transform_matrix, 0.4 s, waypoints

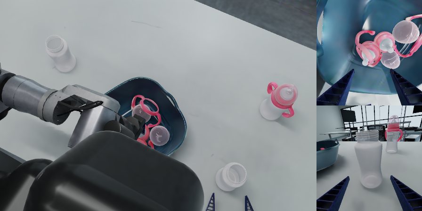R 224 -215 61, 93 37 -7, 36 -93 -6, 89. L 236 81 99, 15 -13 -98, 98 -8 16, 75. Camera 90 -62 1037, 28 14 -95, 44 -90 0
right matrix: 0.091 0.365 0.927 0.224 -0.028 -0.929 0.369 -0.215 0.995 -0.059 -0.075 0.061; gripper: 0.089
left matrix: 0.103 0.984 0.145 0.236 0.988 -0.084 -0.130 0.081 -0.115 0.157 -0.981 0.099; gripper: 0.075

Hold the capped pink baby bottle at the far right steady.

right matrix: 0.070 0.490 0.869 0.214 -0.048 -0.868 0.494 -0.237 0.996 -0.076 -0.038 0.079; gripper: 0.090
left matrix: 0.111 0.984 0.139 0.236 0.983 -0.089 -0.161 0.082 -0.146 0.155 -0.977 0.110; gripper: 0.076
